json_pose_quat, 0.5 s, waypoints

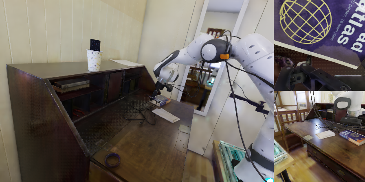R 588 -474 17, 31 0 -95, -6 100 -2, 89. Camera 366 587 421, 31 -90 -32, -91 -38 17
{"arm": {"position": [0.588, -0.474, 0.017], "rotation": [0.154, -0.031, 0.988, -0.004], "gripper": 0.089}}

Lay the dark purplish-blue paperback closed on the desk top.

{"arm": {"position": [0.592, -0.507, 0.059], "rotation": [0.153, 0.078, 0.985, -0.013], "gripper": 0.080}}
